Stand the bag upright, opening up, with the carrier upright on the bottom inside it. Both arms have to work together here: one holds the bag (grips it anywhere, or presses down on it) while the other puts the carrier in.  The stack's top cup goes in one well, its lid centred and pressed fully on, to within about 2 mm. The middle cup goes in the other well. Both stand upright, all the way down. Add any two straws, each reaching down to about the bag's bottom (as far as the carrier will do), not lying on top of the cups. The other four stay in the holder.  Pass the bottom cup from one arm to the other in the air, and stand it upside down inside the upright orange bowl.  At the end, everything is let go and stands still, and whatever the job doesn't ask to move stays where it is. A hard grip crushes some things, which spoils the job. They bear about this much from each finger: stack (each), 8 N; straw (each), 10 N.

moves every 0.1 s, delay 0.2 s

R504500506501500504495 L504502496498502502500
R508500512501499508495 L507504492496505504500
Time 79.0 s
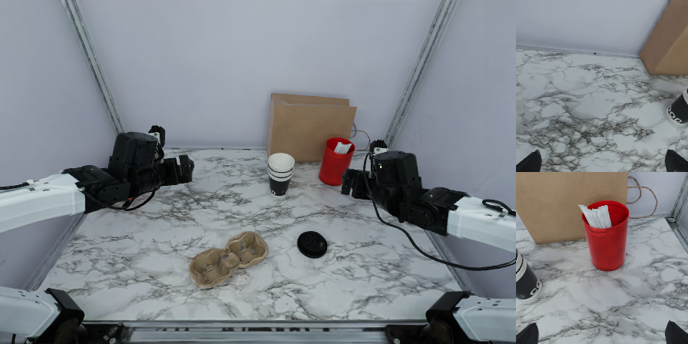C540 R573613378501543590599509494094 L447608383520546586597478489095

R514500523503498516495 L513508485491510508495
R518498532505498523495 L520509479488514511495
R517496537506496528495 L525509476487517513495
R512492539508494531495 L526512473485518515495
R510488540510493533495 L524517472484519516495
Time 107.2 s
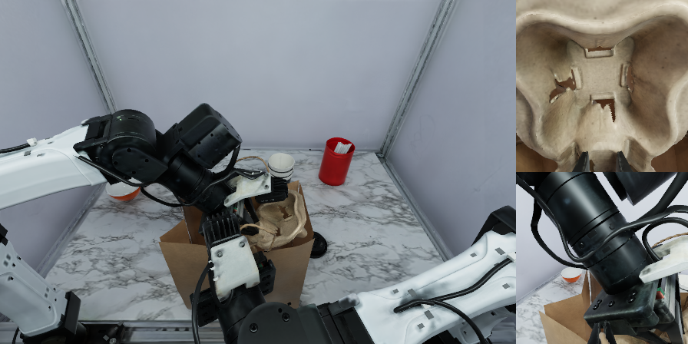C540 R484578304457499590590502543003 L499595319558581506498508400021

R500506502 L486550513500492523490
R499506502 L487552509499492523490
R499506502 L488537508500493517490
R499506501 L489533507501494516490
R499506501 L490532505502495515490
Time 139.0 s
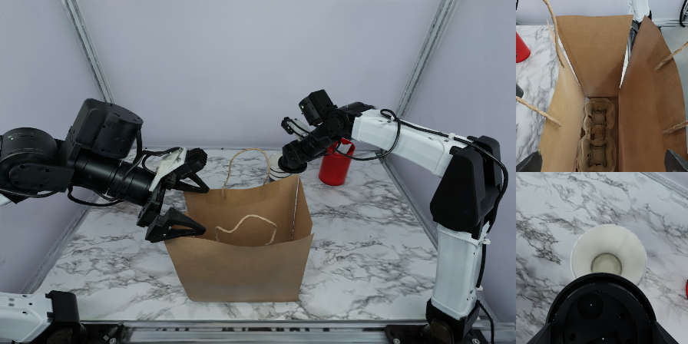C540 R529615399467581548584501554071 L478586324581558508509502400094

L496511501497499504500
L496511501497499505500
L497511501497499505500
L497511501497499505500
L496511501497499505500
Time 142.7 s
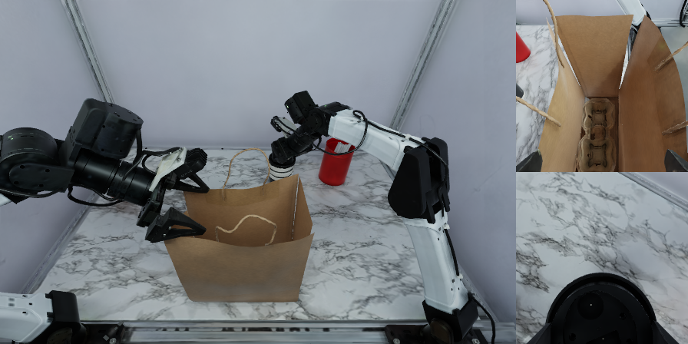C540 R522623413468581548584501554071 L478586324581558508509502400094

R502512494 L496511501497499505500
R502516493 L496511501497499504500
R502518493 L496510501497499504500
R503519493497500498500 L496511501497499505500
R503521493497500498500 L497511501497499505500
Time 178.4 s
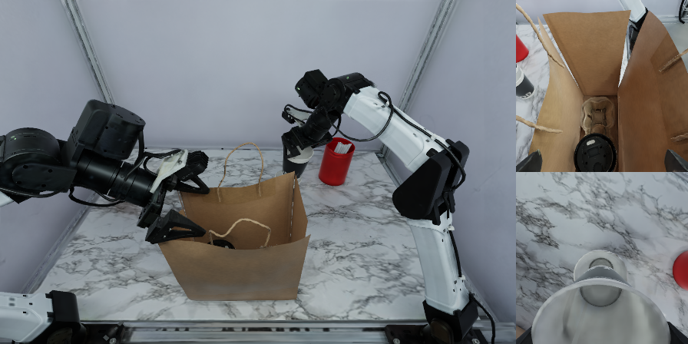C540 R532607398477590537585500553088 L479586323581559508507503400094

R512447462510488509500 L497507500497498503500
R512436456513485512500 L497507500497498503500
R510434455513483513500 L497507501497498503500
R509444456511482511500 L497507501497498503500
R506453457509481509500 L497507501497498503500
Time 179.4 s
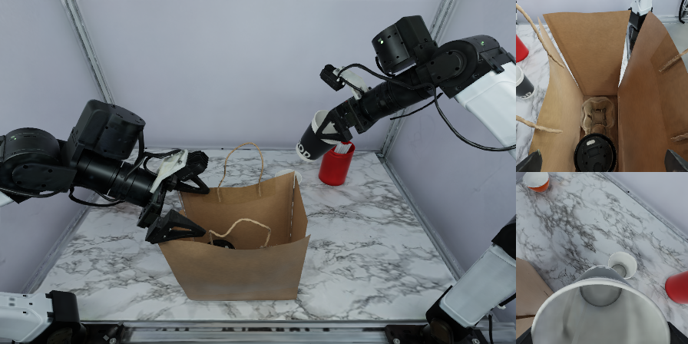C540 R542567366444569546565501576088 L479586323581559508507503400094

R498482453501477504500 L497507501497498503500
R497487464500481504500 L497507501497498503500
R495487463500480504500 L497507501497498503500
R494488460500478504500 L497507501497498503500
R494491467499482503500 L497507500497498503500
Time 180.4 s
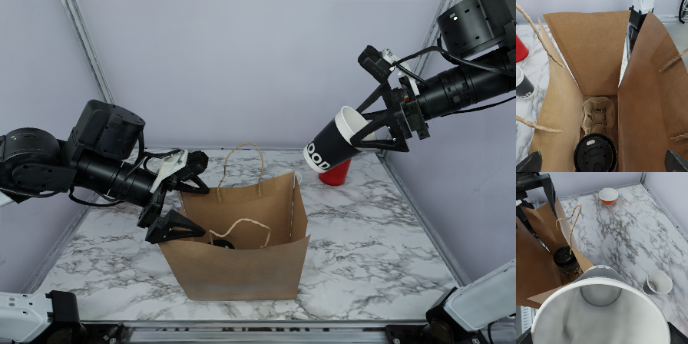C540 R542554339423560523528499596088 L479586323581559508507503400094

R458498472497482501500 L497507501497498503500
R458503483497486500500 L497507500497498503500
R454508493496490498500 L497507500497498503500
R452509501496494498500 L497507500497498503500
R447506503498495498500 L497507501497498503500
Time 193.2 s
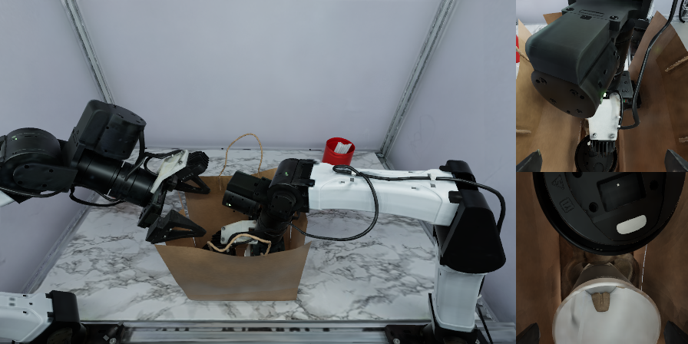C540 R504631328483598511497488599092 L479587323581559508507503400094

L497506500496497503500
L496506500496497503500
L496506501496497503500
L496506501496497503500
L496506500496497503500
L497506500496497503500
L496506500496497503500
L496506501496497503500
L496506501496497503500
L496506500496497503500
L497506500496497503500
R500499500499500500460 L497506500496497503500
R500499500499500500460 L496507501496497503500
R500499500500500500460 L496506501496497503500
R499498501500500501476 L496506501496497503500
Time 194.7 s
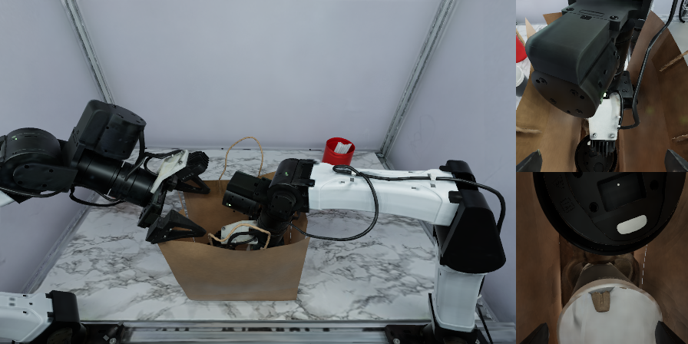C540 R504631328484598511497489599054 L479587323581559508507503400094

R499498501500500501482 L497506500496497503500
R499498501500500501494 L497506500496497503500
R499498501 L496506500496497503500
R499498501 L496506501496497503500
R499498501 L496506501496497503500
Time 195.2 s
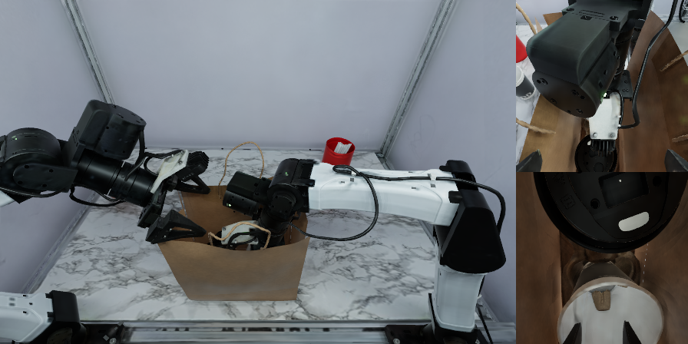C540 R504631328484598511497488599030 L479587323581559508507503400094

L496506500496497503500
L496506500496497503500
R499497500 L496506500496497503500
R499495500499500501500 L496507501496497503500
R499480499496500503500 L496506500496497503500
R500468497493500503500 L496506500496497503500
R502452494492500506489 L497506500496498503500
R505446490492498507489 L496506500496497503500
R507444486492497508493 L496506500496497503500
R507439485493497511500 L497506500496497503500
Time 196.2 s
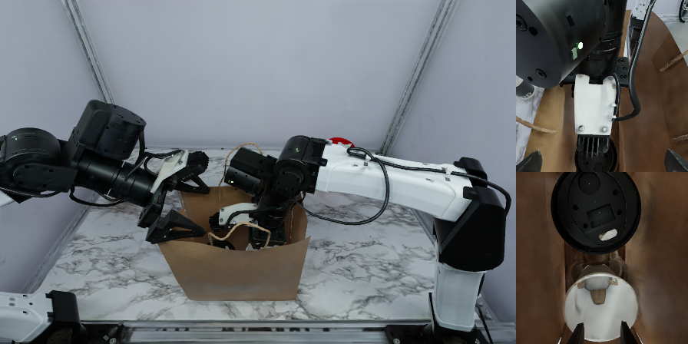C540 R502616329474596507499493600020 L479587323581559508507503400094

R506433486494497516500 L496506501496497503500
R505432487495497520500 L496507501496497503500
R508436488495497521500 L496507501496497503500
R509439490496497522500 L496507500496498503500
R515445492497498522500 L497507500496498503500
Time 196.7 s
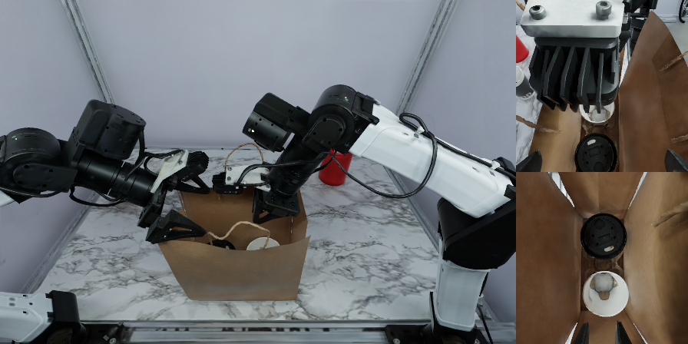C540 R503591327454589502499497600020 L479587323581559508507503400094

R519448494497498523500 L496507500496498503500
R529453496499501522500 L496506500496498503500
R537458498499502522500 L496507500496498503500
R537470503499504517500 L496507500496498503500
R533477508499505514500 L497507500496498503500
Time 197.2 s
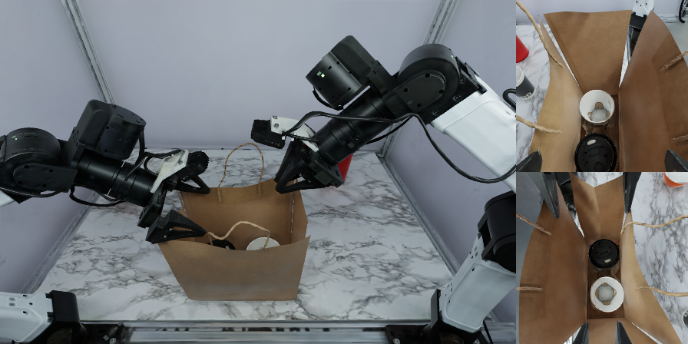C540 R515571326433574503503499600020 L479587323581559508507503400094

R523486511499504511500 L497507500496498503500
R517499520498506505500 L496506500496498503500
R516507528497508502500 L496507500496498503500
R515509532498509500500 L496507500496498503500
R515513534497510498500 L496507500496498503500
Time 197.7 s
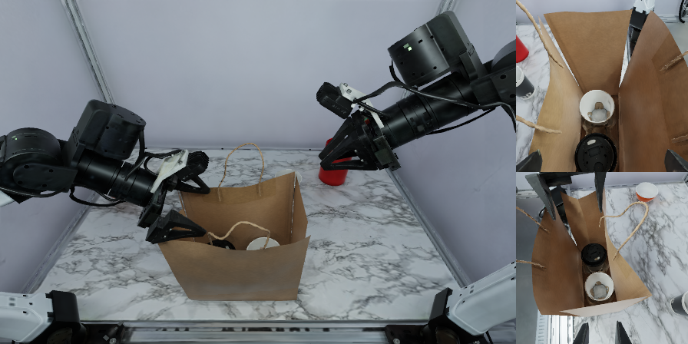C540 R530563331425565512517501599020 L479587323581559508507503400094

R515514535497509496500 L497507500496498503500
R516516537497510495500 L497507500496498503500
R509515528497506495500 L496507500496498503500
R508515529497506495500 L496507500496498503500
R510513532498508495500 L496507500496498503500
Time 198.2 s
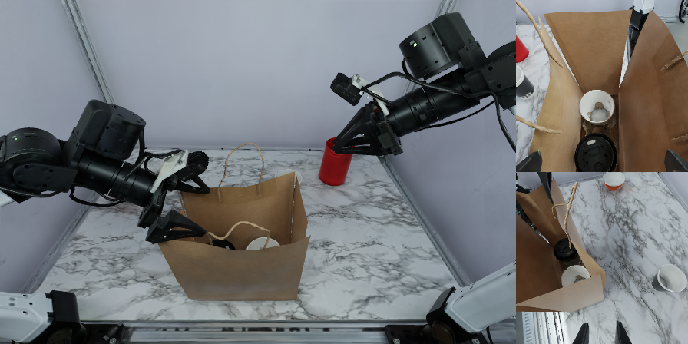C540 R539566345430568523535503594020 L479587323581559508507503400094

R516514540498511495500 L497507500496498503500
R512513533499509495500 L497507500496498503500
R512515534499508494500 L496507500496498503500
R513514535499509494500 L496507500496497503500
R518515543499511493500 L496507500496498503500
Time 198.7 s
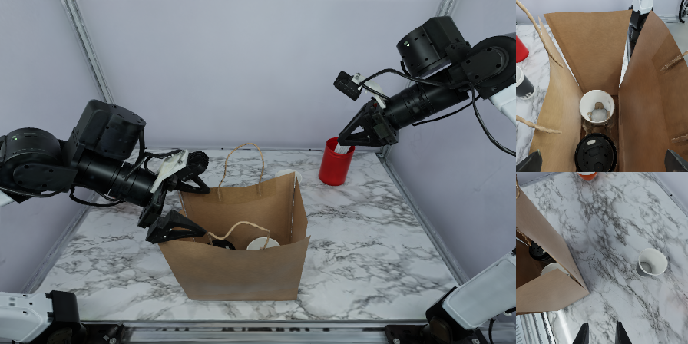C540 R544569355436571529546505588020 L479587323581559508507503400094

R521519547499511492500 L496507500496498503500
R521521546500509491500 L497507500496498503500
R520521543501506492500 L496507500496498503500
R521520543503503492500 L497506500496498503500
R521519544504501491500 L497507500496498503500
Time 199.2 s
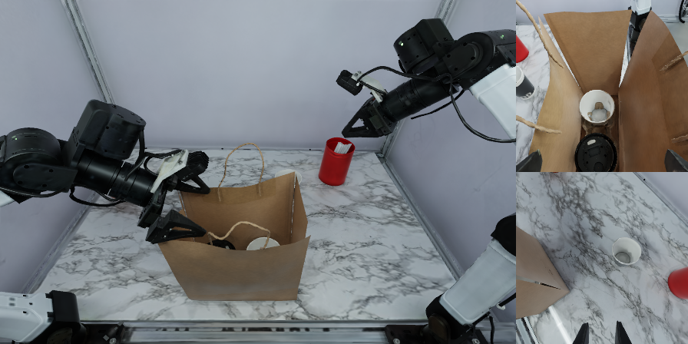C540 R552573370446576537559503581020 L479587323581559508507503400094

R518517541505499492500 L496507500496498503500
R517519541506495491500 L496507500496497503500
R518522541507492491500 L496507500496498503500
R516518538508491492500 L496507500496498503500
R516520539510488492500 L496507500496498503500
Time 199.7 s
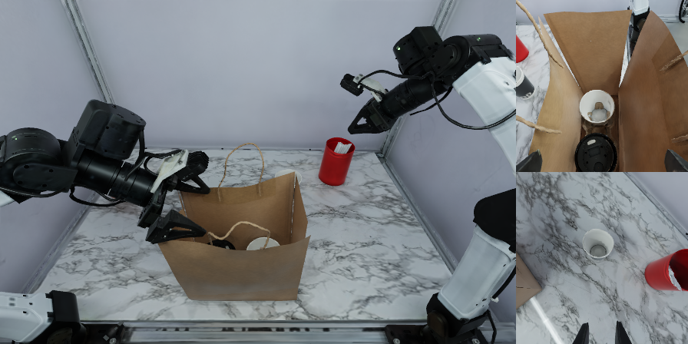C540 R561579383453579540561496579020 L479587323581559508507503400094

R515519540512484492500 L496507500496498503500
R510516536512483494500 L497507500496498503500
R511519538512481494500 L497507500496498503500
R511520539513478494500 L496507500496498503500
R507516534512480495500 L496507500496498503500
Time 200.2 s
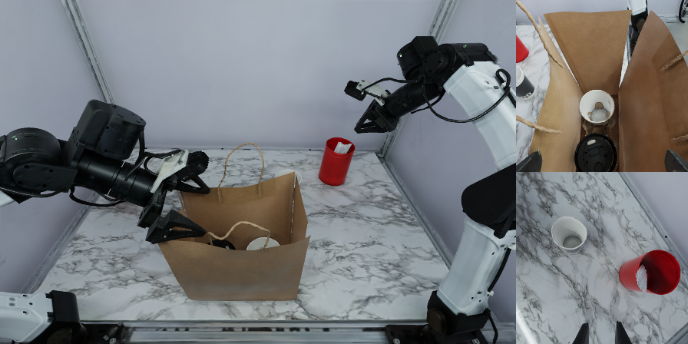C540 R570585395456580542551484584020 L479587323581559508507503400094

R510518536512478494500 L496507500496498503500
R510519536513477494500 L496507500496498503500
R507517531511479495500 L496507500496498503500
R511523531510479494500 L496507500496498503500
R511523533511477494500 L496507500496498503500
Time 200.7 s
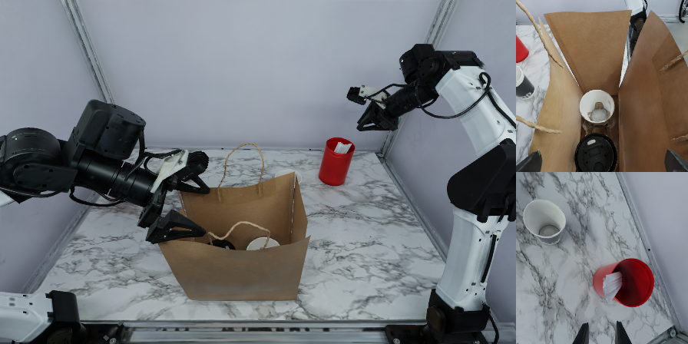C540 R577591407454578543532469590020 L479587323581559508507503400094

R508520528509479495500 L496507500496498503500
R507523523508481495500 L497507500496498503500
R504524516506483496500 L497507500496498503500
R503521515507484496500 L496507500496498503500
R504520519508484497500 L496507500496498503500
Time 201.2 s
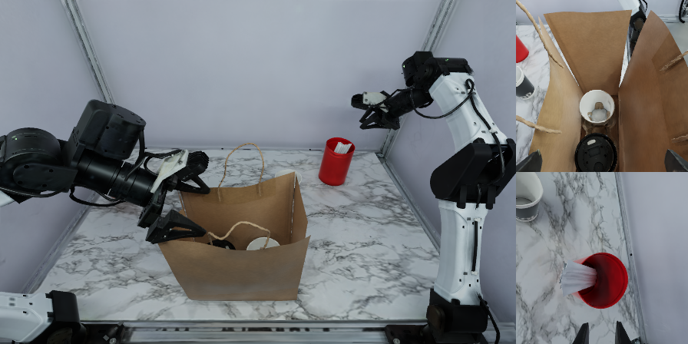C540 R584596418452576544512456589020 L479587323581559508507503400094

R501526520506487498500 L496507500496498503500
R497530517502489499500 L496506500496498503500
R492531512499491500500 L496507500496498503500
R490528512499492500500 L496507500496498503500
R490524511500493501500 L496507500496498503500
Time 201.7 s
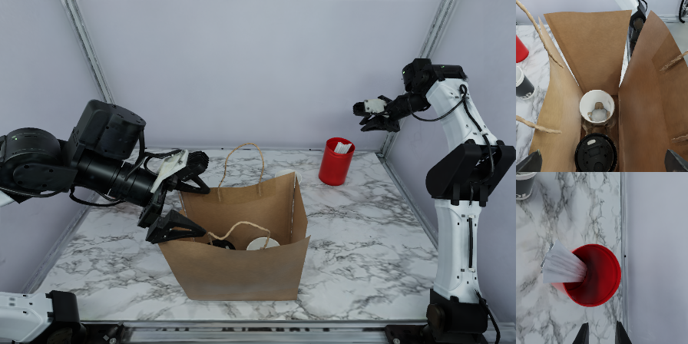C540 R587601423451575543500450587020 L479587323581559508507503400094

R490519509500495501500 L496507500496498503500
R490517507500496502500 L497507500496498503500
R489519506499496502500 L496507500496498503500
R488519505499496502500 L496507500496498503500
R487514505501496502500 L496507500496498503500
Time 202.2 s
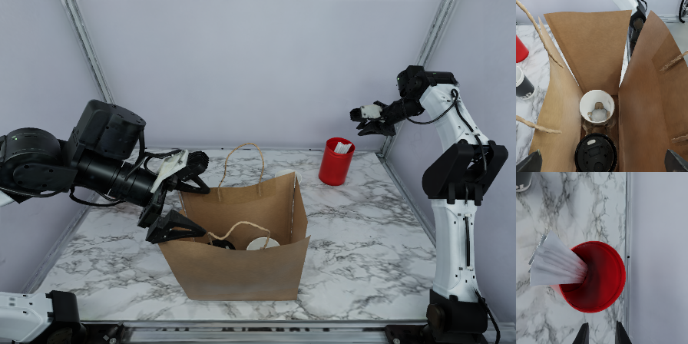C540 R587607426451577541498452588020 L479587323581559508507503400094

R487510503501496502500 L496507500496498503500
R487504502501496502500 L497507500496498503500
R487496501503496502500 L496507500496498503500
R487495500503496502500 L496507500496498503500
R487496500502496502500 L496507500496498503500
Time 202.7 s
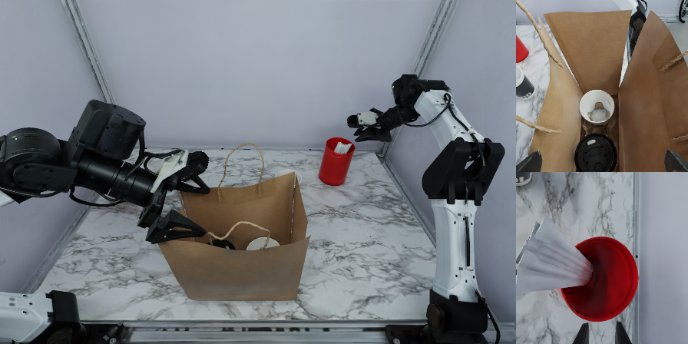C540 R587612427451577540498453588020 L479587323581559508507503400094

R487497499502496502500 L496507500496498503500
R488497498502496502500 L496507500496498503500
R491498499501497501500 L496507500496498503500
R496498499 L496507500496498503500
R500497499 L496507500496498503500
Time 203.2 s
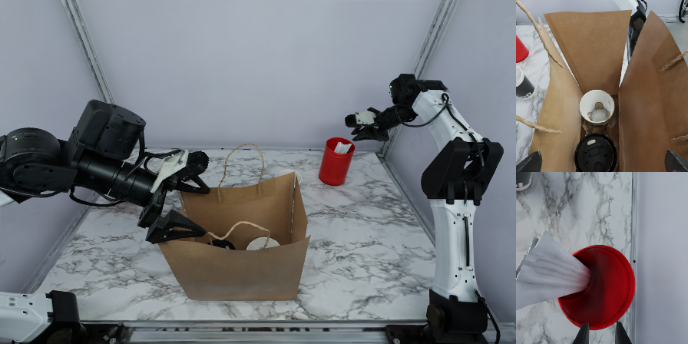C540 R584612427448576539497452588020 L479587323581559508507503400094

R502497500 L497507500496498503500
R502497500 L497507500496498503500
R502497500 L496507500496498503500
L496507500496498503500
R502504498 L496507500496497503500
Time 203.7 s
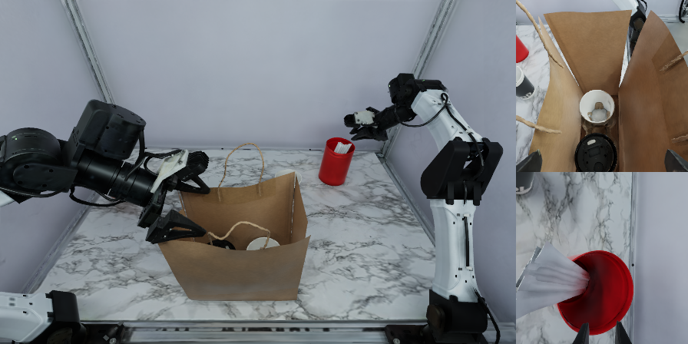C540 R583610427448575541496450587020 L479587323581559508507503400094

R501505499 L496507500496498503500
R501505499 L496507500496498503500
R501505500 L496507500496498503500
R501504500 L496507500496498503500
R501504500 L496507500496498503500
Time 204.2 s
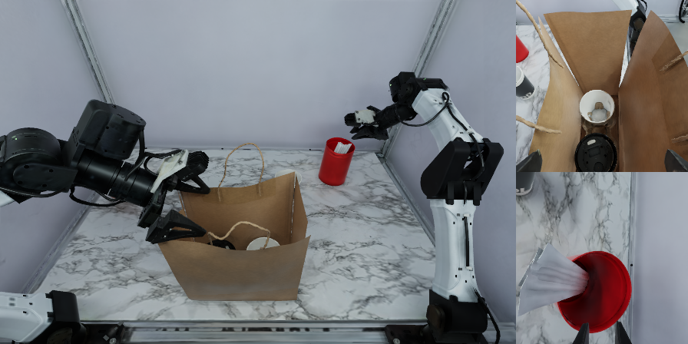C540 R583610427448575540496451587020 L479587323581559508507503400094

R501504500 L496507500496498503500
R501504500 L496507500496498503500
R501504500 L496506500496498503500
R501504500 L496507500496498503500
R501503501 L496507500496498503500
L497507500496498503500
L497507500496498503500
L496507500496498503500
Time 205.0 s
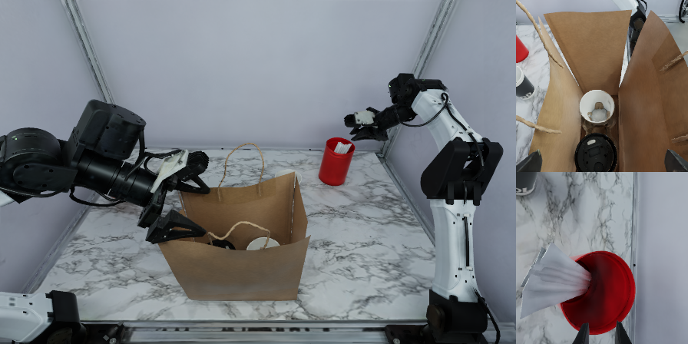C540 R583611426448576539496452588020 L479587323581559508507503400094

R501503497 L496507500496498503500
R501506493 L496506500496498503500
R500511485502499501500 L496507500496498503500
R500502483505499501500 L496507500496497503500
R500491489509498501500 L496507500496498503500
R496485497511498501500 L497507500496498503500
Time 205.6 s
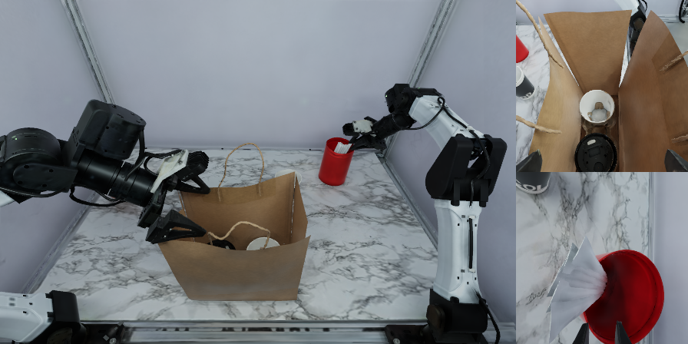C540 R583621420448579532496459591020 L479587323581559508507503400094

R493489499509498501500 L496507500496498503500
R493495498506499501500 L496507500496498503500
R491494499505499501500 L497507500496498503500
R489491501505499501500 L496507500496498503500
R486489501505499501500 L496507500496498503500
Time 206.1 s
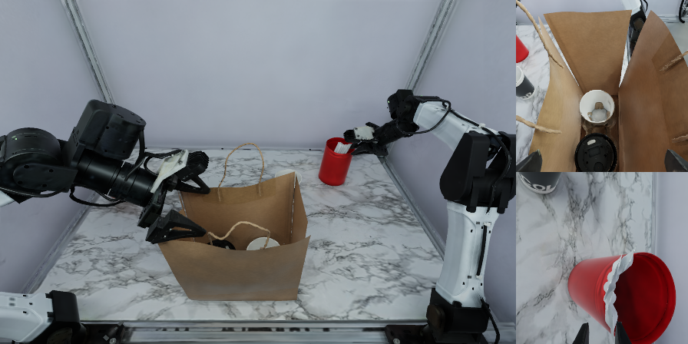C540 R583621418447577537495454589020 L479587323581559508507503400094

R484489500504499501500 L496507500496498503500
R484490499 L496507500496498503500
R485490499 L496507500496498503500
R489491499 L497507500496498503500
R492491499 L497507500496498503500
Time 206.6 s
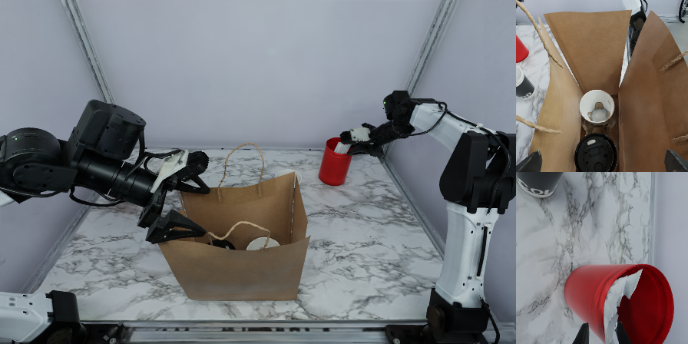C540 R579621419446576538493452587020 L479587323581559508507503400094

R495490499 L496506500496498503500
R496490499 L496507500496498503500
R496490499 L496507500496498503500
R496490499 L496507500496498503500
R497491499 L496507500496498503500
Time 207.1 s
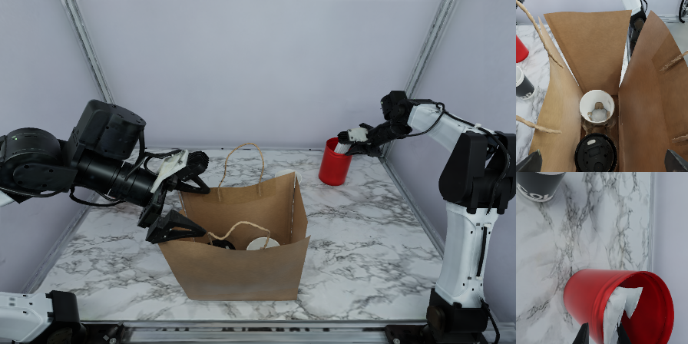C540 R578621419446575538494452587020 L479587323581559508507503400094

R498495499 L497506500496498503500
L496507500496498503500
R501503500 L496506500496498503500
R501504501 L496507500496498503500
R501503501 L496507500496498503500
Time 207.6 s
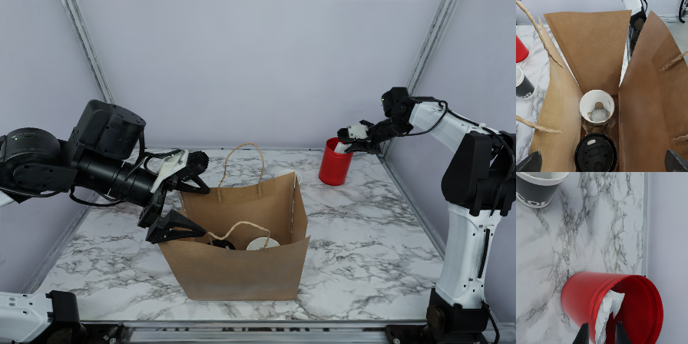C540 R577618418446574540495450586020 L479587323581559508507503400094

R501502501 L497507500496498503500
R500502501 L496507500496498503500
R500502501 L496507500496498503500
R500502501 L496507500496498503500
R500502500 L496507500496498503500
R500502501 L496507500496498503500
R500502500 L496507500496498503500
R500502500 L496507500496498503500
L496507500496498503500
L496507500496498503500
L496507500496498503500
L496507500496498503500
L496506500496498503500
L496507500496498503500
R499502500 L496507500496498503500
R498502500 L496507500496498503500
R498502500 L496507500496498503500
R499502500 L496507500496498503500
R499502501 L497507500496498503500
L496507500496498503500
R499502501499500500487 L496507500496497503500
R499502501499500500487 L496507500496498503500
R499501501500500500492 L496506500496498503500
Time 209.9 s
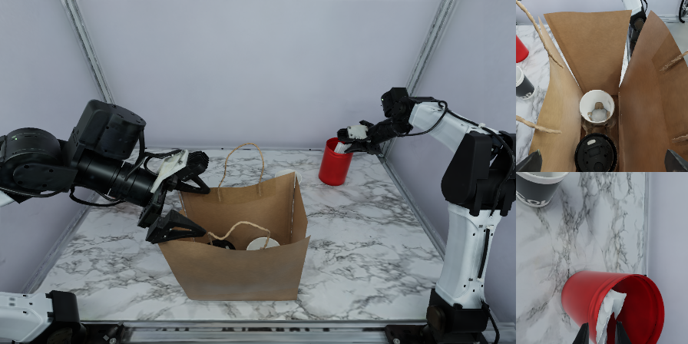C540 R577618418446575540495450587014 L479587323581559508507503400094

L497507500496498503500
L496507500496498503500
L496507500496498503500
L496507500496498503500
L497507500496498503500
L496507500496498503500
L496506500496498503500
L496507500496498503500
L496507500496498503500
L496507500496498503500
L496507500496498503500
R501496499 L496507500496498503500
R501492499 L496507500496497503500
R500484498 L496507500496498503500
R500478497 L496507500496498503500
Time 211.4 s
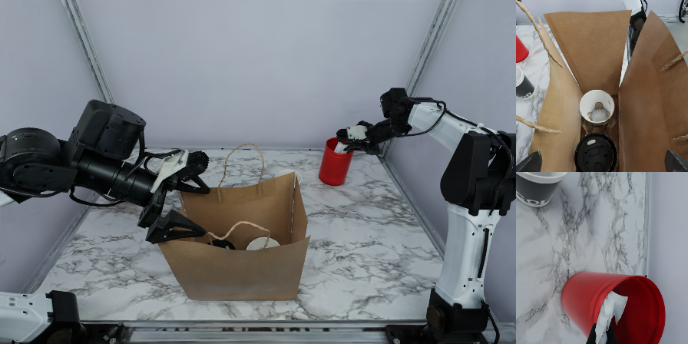C540 R576618418446575539494450587005 L479587323581559508507503400094

R500475496 L496506500496498503500
R500476495 L496507500496498503500
R500482495 L496507500496497503500
R500487495497500500500 L496507500496498503500
R500495495497500500500 L496507500496498503500
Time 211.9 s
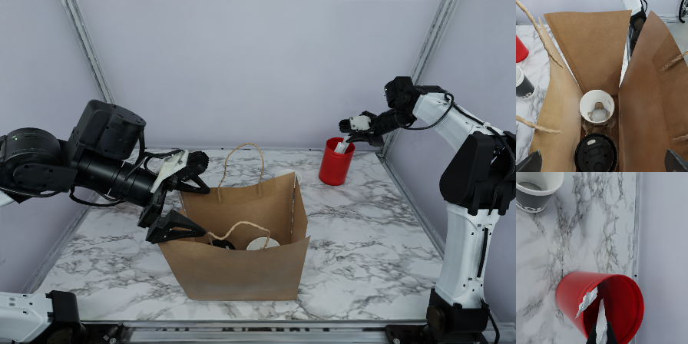C540 R576608419446574541494448585005 L479587323581559508507503400094

R500499495497500500500 L497507500496498503500
R500502496 L496507500496498503500
R500501497 L496507500496498503500
L496507500496498503500
L496507500496498503500
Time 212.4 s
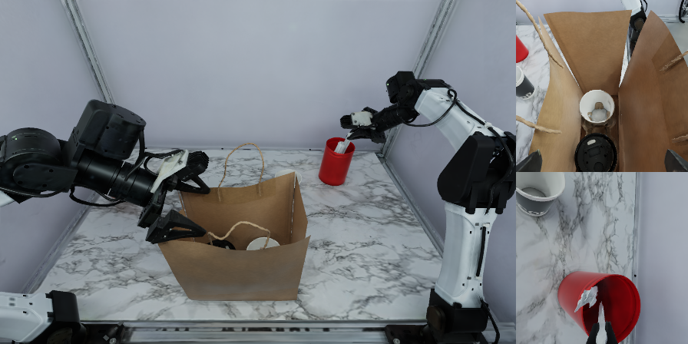C540 R576607417446575540494450586005 L479587323581559508507503400094

L496507500496497503500
L496507500496498503500
L496507500496498503500
L496507500496498503500
R502492500500503504500 L496506500496498503500
R505485499499505507500 L496507500496498503500
R510470498498509513500 L496507500496498503500
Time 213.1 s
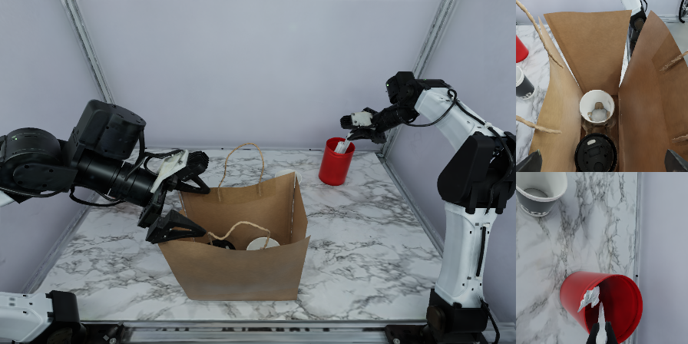C540 R576607417446575539495451587005 L479587323581559508507503400094

R514456496499512519500 L496507500496498503500
R517444495499514523500 L496507500496498503500
R519440492498515525500 L496506500496498503500
R516430490500515526500 L496507500496498503500
R513426488501514527500 L496507500496497503500
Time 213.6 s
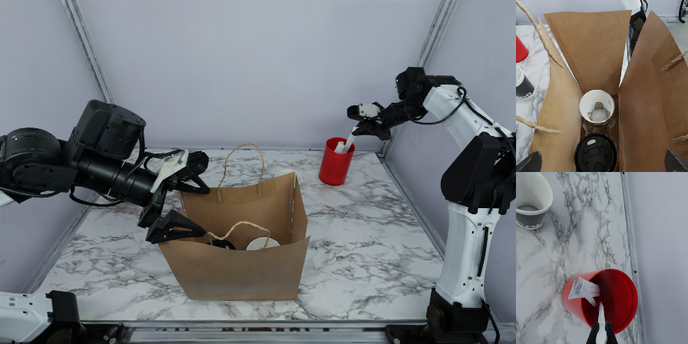C540 R581600418442569544515456589005 L479587323581559508507503400094

R509427483501513527500 L496507500496498503500
R507428480501512526500 L496507500496498503500
R498432471501510524500 L496507500496498503500
R491436464501507523500 L496507500496498503500
R483446458500504520500 L497507500496498503500
